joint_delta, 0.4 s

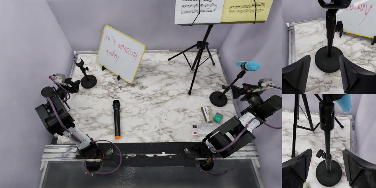R joints -60 71 36 31 -70 -4, 291 -484 232, 98 17 -2, 17 -99 -1, 59. L joints 38 100 37 62 55 -1, 399 447 146, 96 -29 -1, -29 -96 2, 55. Camera -165 35 949, 50 0 -87, -1 -100 -1

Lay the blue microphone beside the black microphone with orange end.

R500500500500500500501 L516456494462531500501
